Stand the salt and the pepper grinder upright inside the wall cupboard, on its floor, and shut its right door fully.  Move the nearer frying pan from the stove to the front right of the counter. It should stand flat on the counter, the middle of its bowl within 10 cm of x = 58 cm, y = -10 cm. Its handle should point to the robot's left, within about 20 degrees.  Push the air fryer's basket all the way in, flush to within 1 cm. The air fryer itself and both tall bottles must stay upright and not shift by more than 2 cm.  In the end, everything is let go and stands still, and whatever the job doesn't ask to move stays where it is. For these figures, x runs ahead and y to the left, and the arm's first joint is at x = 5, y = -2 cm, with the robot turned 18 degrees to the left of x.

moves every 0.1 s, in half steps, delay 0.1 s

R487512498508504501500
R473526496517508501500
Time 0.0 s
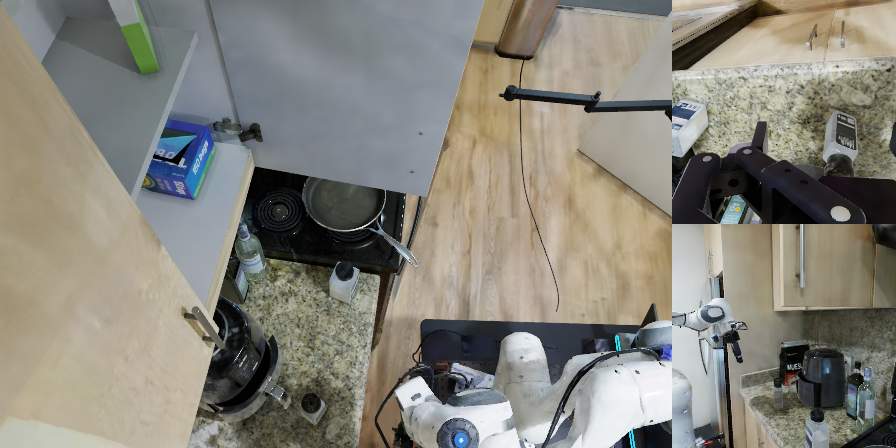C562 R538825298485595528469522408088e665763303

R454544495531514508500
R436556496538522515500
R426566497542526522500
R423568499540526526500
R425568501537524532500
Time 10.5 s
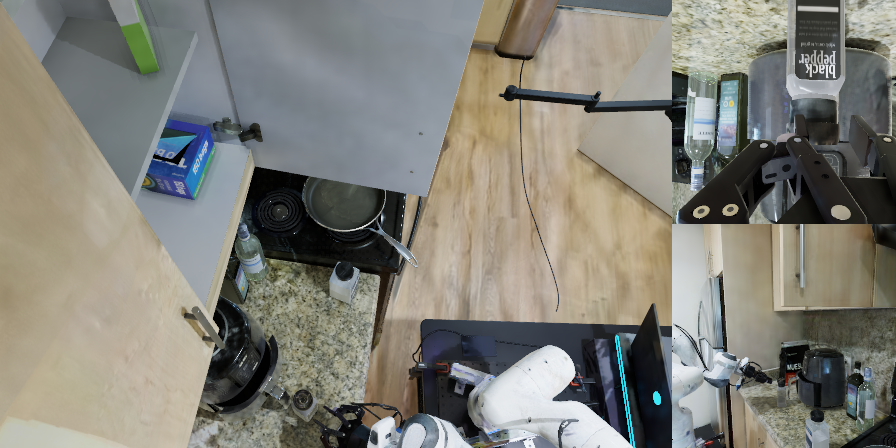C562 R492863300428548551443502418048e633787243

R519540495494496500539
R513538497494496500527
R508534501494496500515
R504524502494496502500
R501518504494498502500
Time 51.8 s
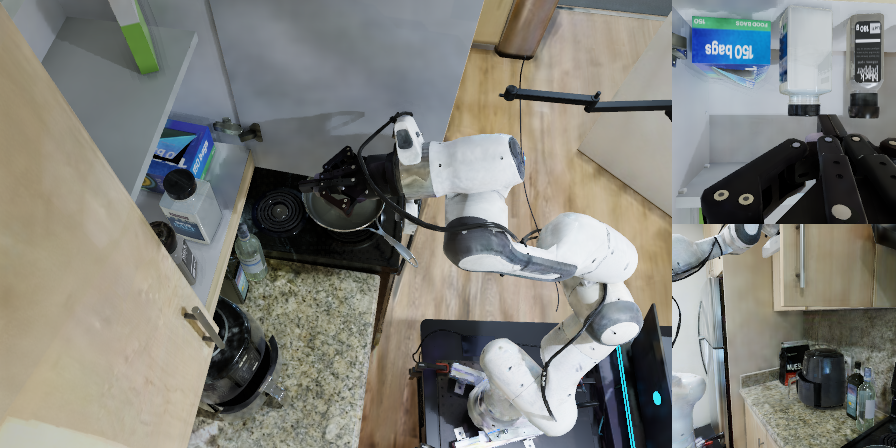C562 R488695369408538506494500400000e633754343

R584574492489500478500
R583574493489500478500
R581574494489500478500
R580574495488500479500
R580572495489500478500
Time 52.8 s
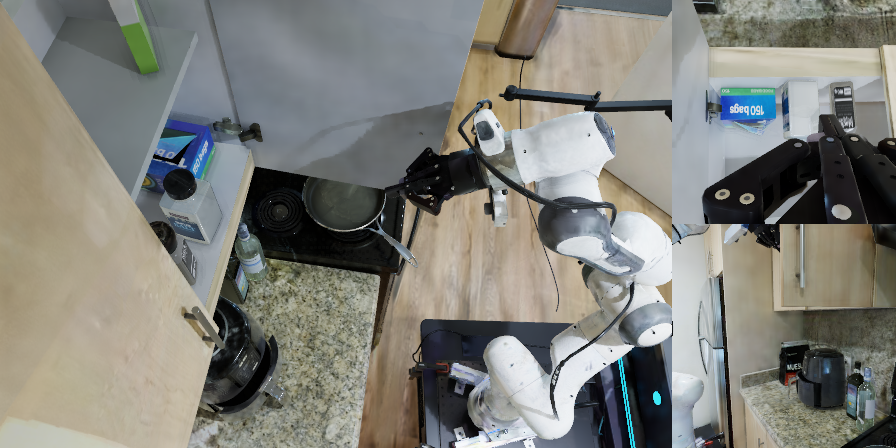C562 R526703371416554501495495400000e652762345

R574566503490496479500
R572564508490494482500
R572562510491492484500
R567560511491492484500
R564560517491490484500
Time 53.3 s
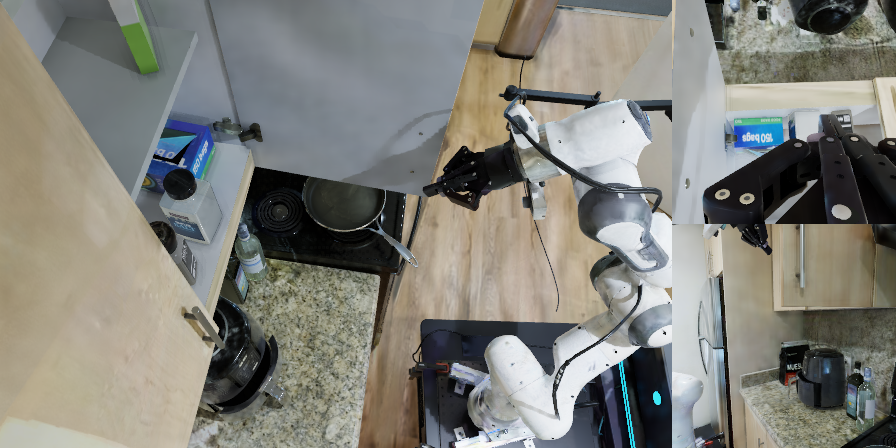C562 R544708376420560499495491400000e658767346

R561558522490490485500
R556558526491488486500
R547558537491488489500
R540560545489486491500
R533560548489486493500
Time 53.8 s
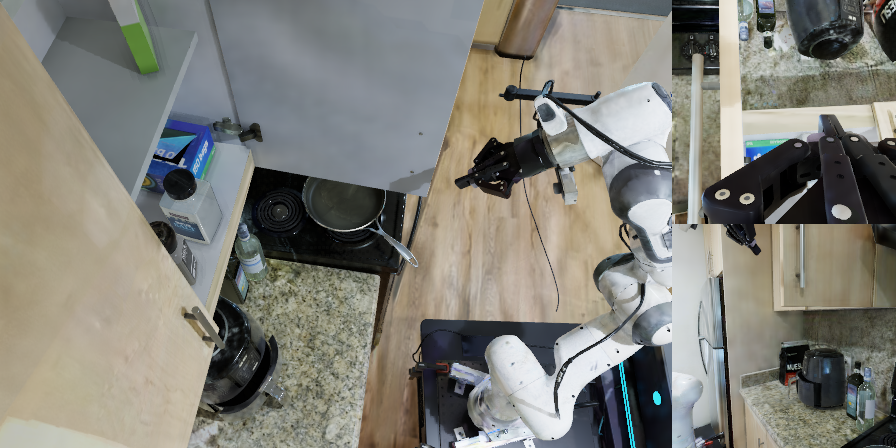C562 R559714385423564495498489401000e662771348

R521558553489482496500
R510556555489480499500
R500554555488478502500
R482550557487476506500
R472548557486474509500
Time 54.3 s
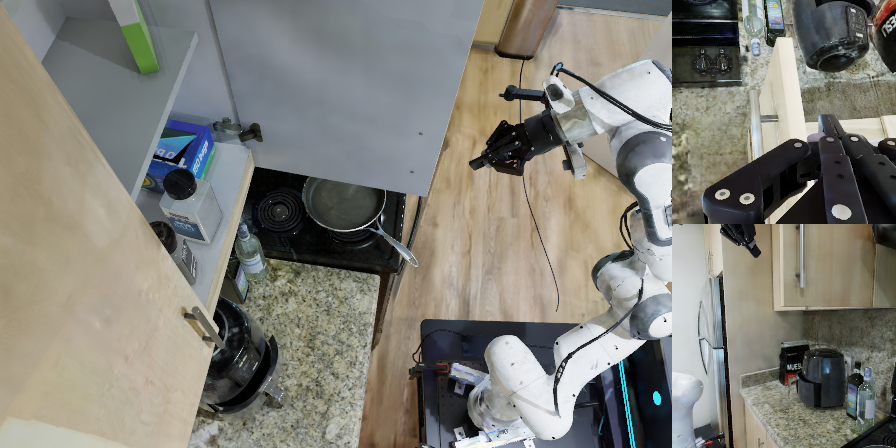C562 R568722401423563490502487401000e662775353

R464546557488474510500
R453544553488472513500
R444542552490470516500
R439538549491470518500
R425536545493468519500
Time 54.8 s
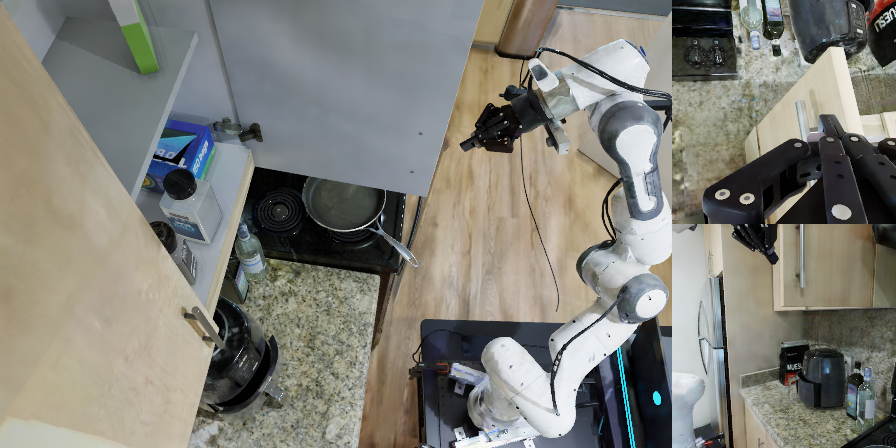C562 R565730418420557479514484402000e657780363

R416532540492468522500
R409528535492468522500
R399526523492466525500
R394522511493464526500
R392520502495464528500
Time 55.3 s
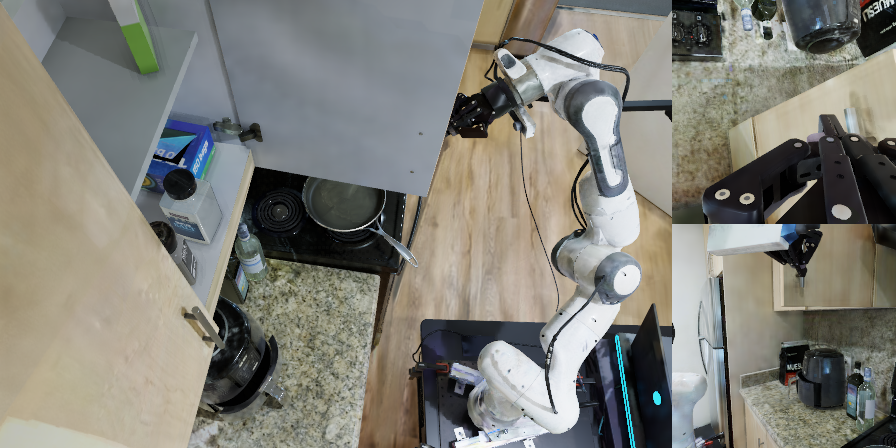C562 R552737429419547466531485406000e647786374

R390516488495464528500
R390514478496464527500
R390510469496464527500
R391506458498464525500
R391504451498466525500
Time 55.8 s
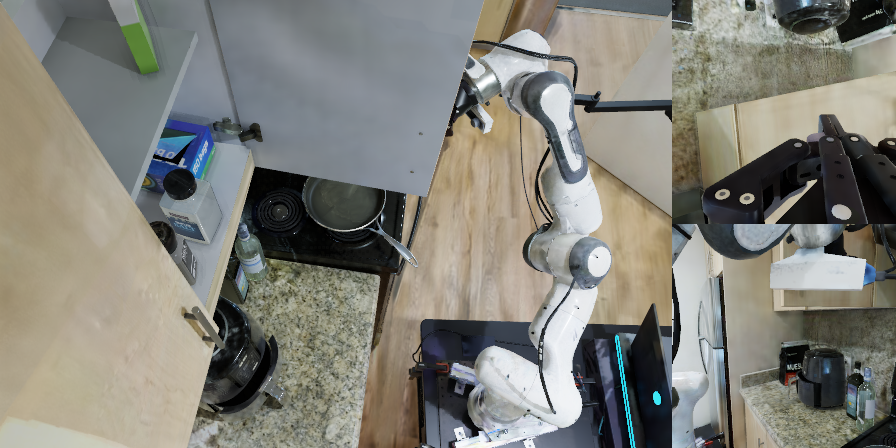C562 R534743431421536451549491414000e635792383

R394502446498468523500
R397498437498470520500
R399496430498474520500
R403492428499476517500
R423490421499486514500
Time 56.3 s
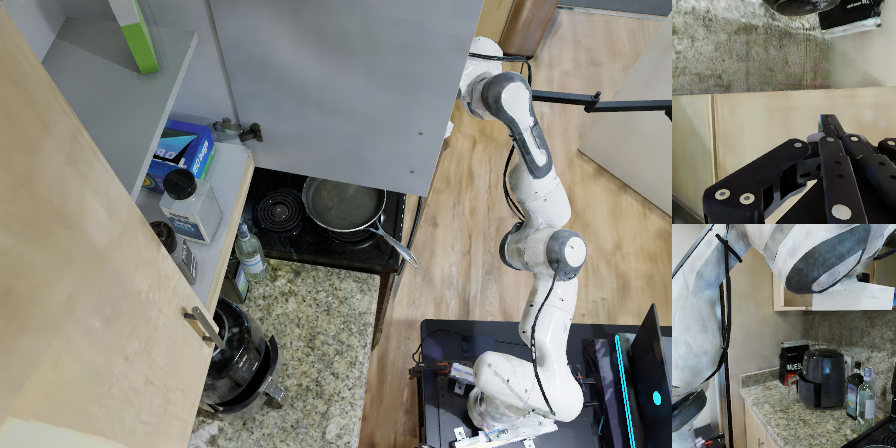C562 R516746426425530440562498421000e625795387

R443490414498492510500
R467490405498502507500
R485496398498506504500
R492500381496512501500
R493504365494516500500
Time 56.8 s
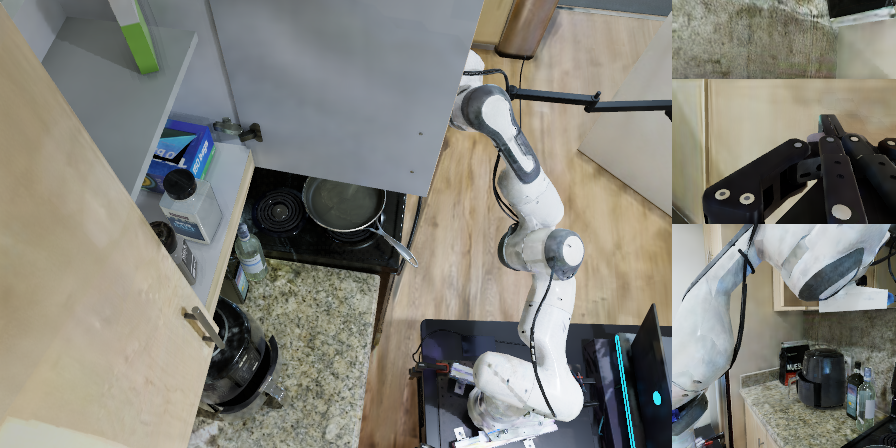C562 R507744419422527444559502419000e627797387

R491508362493516498500
R480514355493518498500
R500500500500500500500
R500500500500500500500
hold
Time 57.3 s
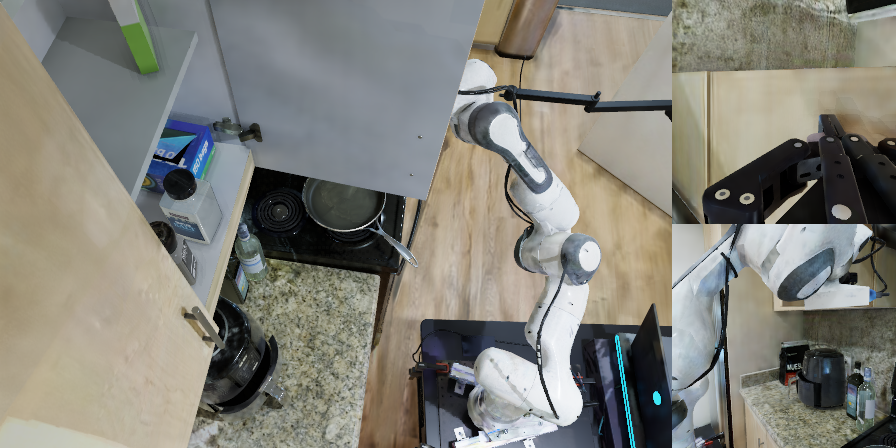C562 R509742418417526450552503415000e635798386

R499504490
R492506478
R487506469502494499500
R486506468502494499500
R486506468502494499500
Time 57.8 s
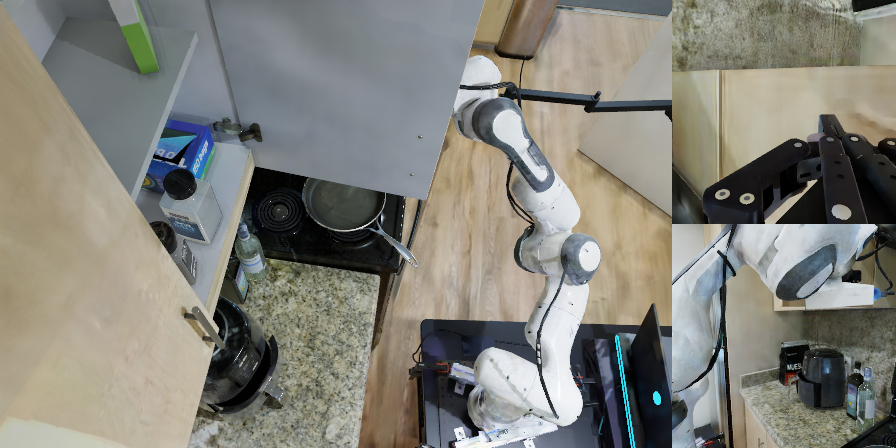C562 R510742420417526451551503414000e635798386

R487506469
R489504475
R496502485
R500500494
hold
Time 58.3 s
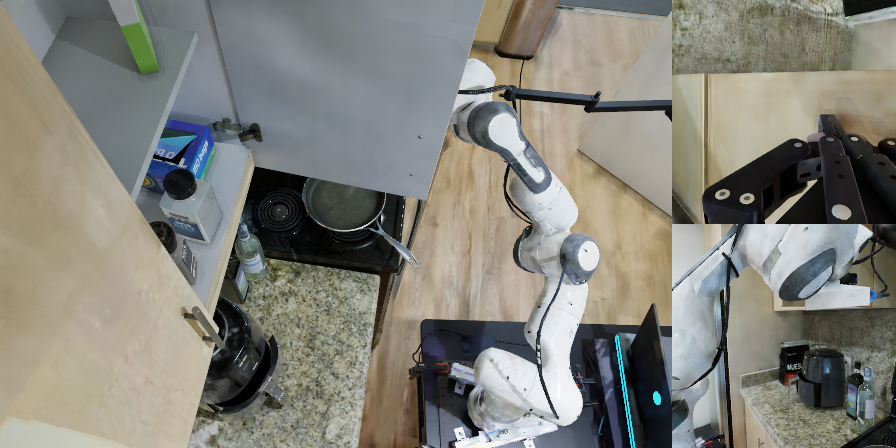C562 R508743416418527449554503416000e634798386

R503496503
R503498503
R504500502
R504500502
R504502499
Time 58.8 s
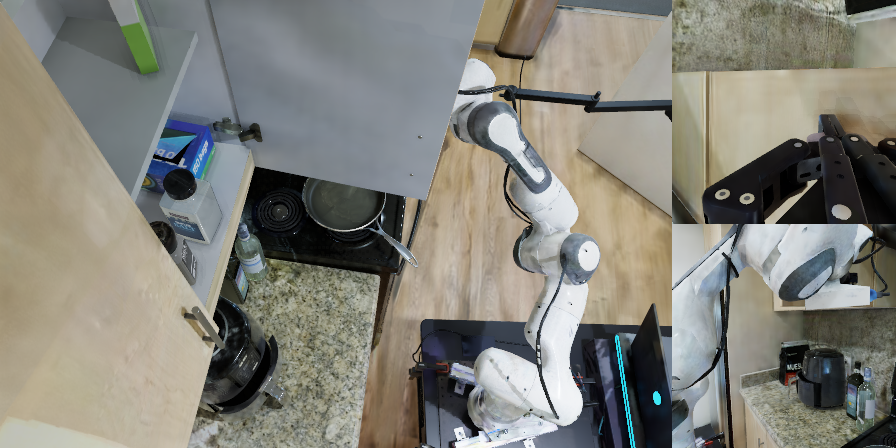C562 R508742417418527450553504415000e634798386

hold
hold
hold
hold
hold
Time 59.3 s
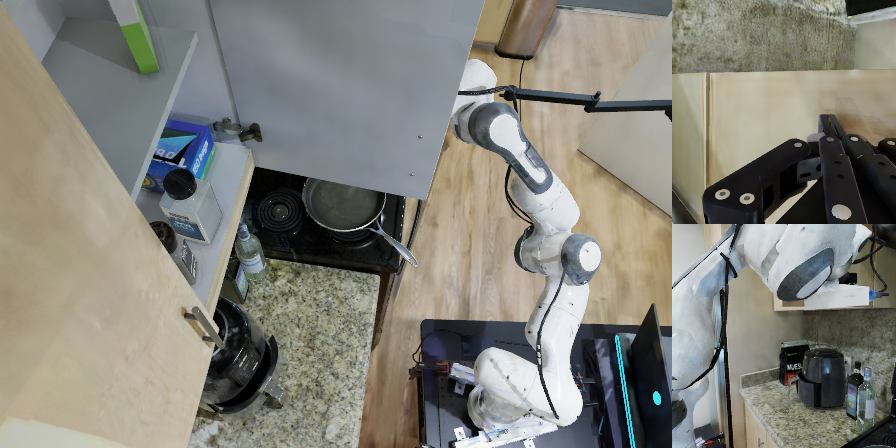C562 R509743417418527450553504415000e635798386

hold
hold
hold
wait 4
R500502494499494498500
R500506487496488498500
